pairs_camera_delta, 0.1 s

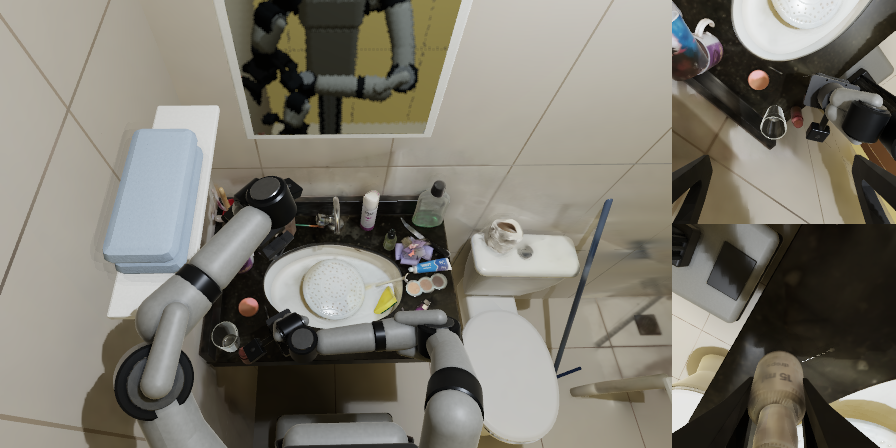R -125 309 1136, -6 52 85, -54 -73 41, 29. L -151 35 880, 1 49 87, 74 58 -33, 89. Camera 1196, 1 -49 -87

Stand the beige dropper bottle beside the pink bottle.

R: position x=-22 y=+3 z=-4 rotation rx=+0.4 ry=+0.1 rz=+0.4 grip=-10 | L: position x=-2 y=+1 z=+1
